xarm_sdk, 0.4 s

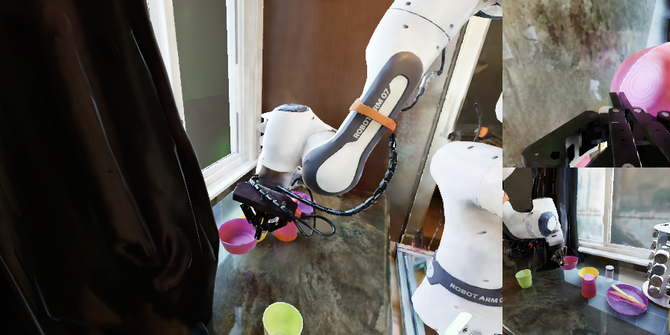R 447 62 119, 20 1 -98, 98 7 20, 3. Camera 234 544 534, 40 -83 -39, -90 -44 0
arm.set_servo_cartesian([446.8, 61.6, 118.7, 168.4, 0.1, 94.1])
arm.set_gripper_position(32)

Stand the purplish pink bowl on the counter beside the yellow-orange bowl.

arm.set_servo_cartesian([450.6, 72.2, 58.2, 167.8, 0.4, 97.4])
arm.set_gripper_position(0)
